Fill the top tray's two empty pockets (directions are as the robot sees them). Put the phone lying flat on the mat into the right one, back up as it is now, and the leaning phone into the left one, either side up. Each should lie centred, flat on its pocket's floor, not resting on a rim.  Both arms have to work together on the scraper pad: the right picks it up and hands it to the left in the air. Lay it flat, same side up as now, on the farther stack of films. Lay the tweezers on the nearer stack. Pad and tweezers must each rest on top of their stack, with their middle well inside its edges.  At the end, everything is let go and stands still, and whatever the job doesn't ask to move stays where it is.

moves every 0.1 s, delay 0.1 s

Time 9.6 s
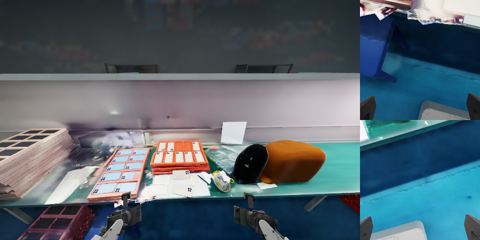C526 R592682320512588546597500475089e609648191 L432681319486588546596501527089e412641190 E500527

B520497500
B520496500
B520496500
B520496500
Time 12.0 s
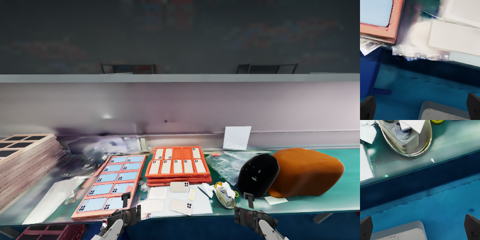C526 R584684319513588546596500473089e599650189 L425683320487588546597501526089e402643192 E500527

B519497500
B520497500
B520497500
B520497500
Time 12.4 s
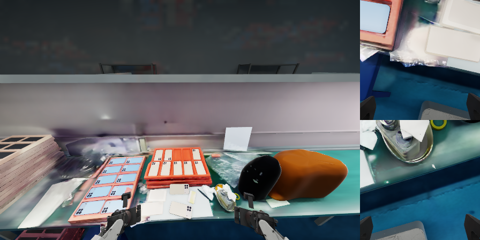C526 R591686321512588546596500474089e608652191 L432686321487588546596501526089e411645192 E500527

B520497500
B520497500
B520496500
B519496500
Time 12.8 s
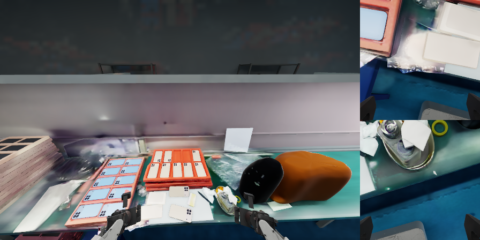C526 R591682319512588546597500474089e608648190 L431682319487588546596501527089e411641189 E500527

B519496500
B519497500
B520497500
B520497500
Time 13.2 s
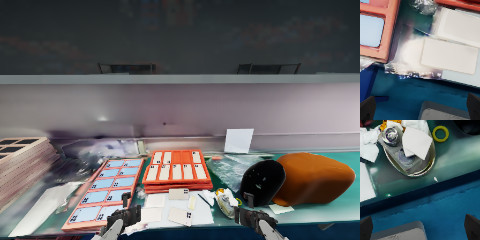C527 R591681322512588546597500474089e607647193 L431681322487588546596501526089e410640193 E500527

B520497500
B520497500
B520497500
B519497500
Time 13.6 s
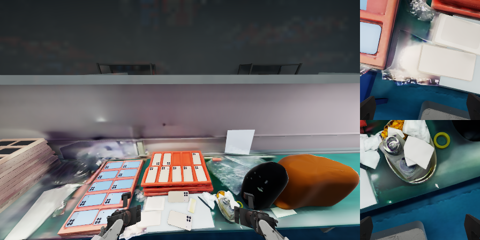C527 R593680320513588546596500473089e608646190 L434680322487588546597501525089e411640193 E500527

B519497500
B519497500
B520497500
B520497500
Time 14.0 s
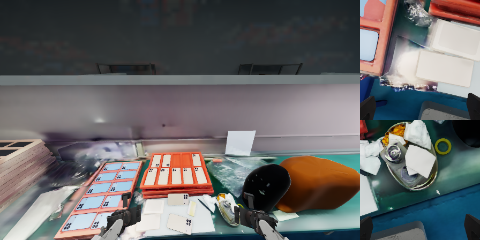C526 R590681321512588546597500474089e607647191 L431681320487588546596501527089e411640191 E500527

B520496500
B520496500
B520496500
B520497500
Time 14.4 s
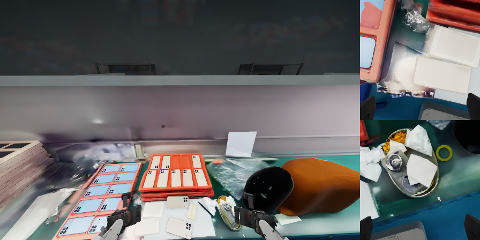C526 R590688320512588546597500474089e606654190 L431688320487588546596501526089e410647191 E500527

B519497500
B519497500
B519497500
B520497500
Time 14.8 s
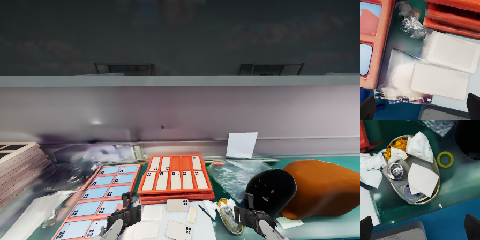C526 R591681316512588546596500474089e607647186 L432681316487588546596501526089e410640187 E500527

B520497500
B520497500
B520497500
B519497500
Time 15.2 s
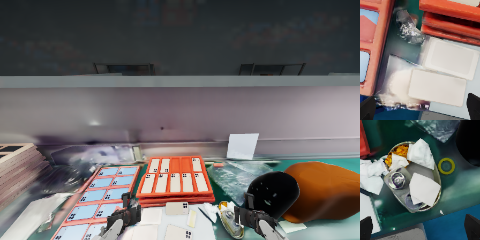C527 R588682316513588546596500472089e602648186 L429682319488588546597501525089e405642191 E500527

B519497500
B519497500
B520497500
B520497500
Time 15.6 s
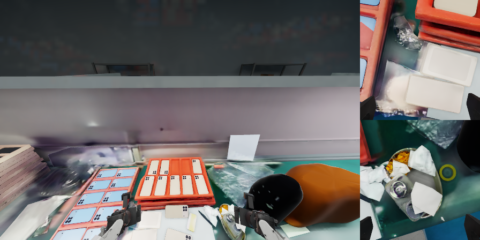C527 R588685318512588546596500474089e604651188 L429685318487588546596501526089e408644189 E500527

B520496500
B520496500
B520496500
B520497500
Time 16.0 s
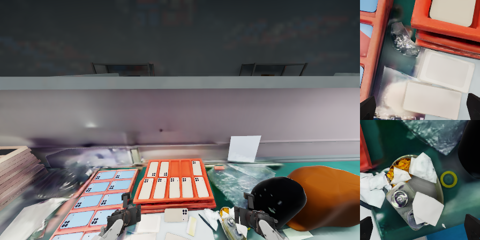C527 R590683316512588546596500473089e605649186 L431683317487588546597501526089e409642188 E500527

B520497500
B519497500
B519497500
B519497500
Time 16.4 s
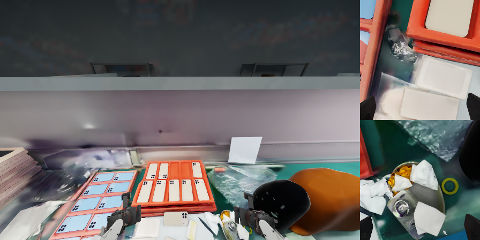C526 R592686318512588546596500474089e608652188 L433686318487588546596501526089e412646189 E500527

B519497500
B520497500
B520497500
B515497500
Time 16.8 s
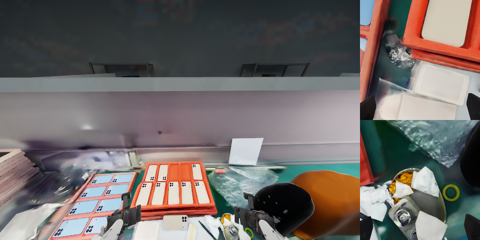C527 R590681316513588546596500472089e604647185 L431681319488588546597501525089e408640190 E500527

B510498500
B505498500
hold
hold
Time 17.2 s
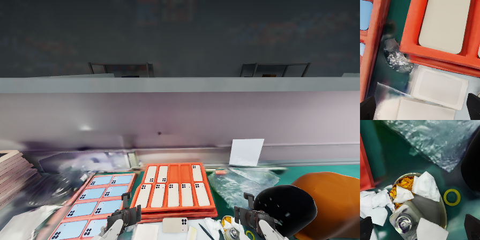C527 R587680317513588546596500472089e601646187 L428679320488588546597501525089e405639191 E500530

E500667
E500668
E500625
E500550
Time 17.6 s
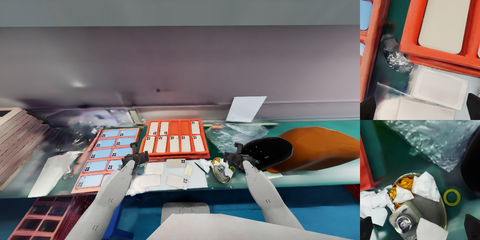C550 R590678316512588546597500475089e607644187 L430677315486588546596501527089e410637186 E500552

E500507
hold
hold
L508502496500508499500
L517506493501516499500
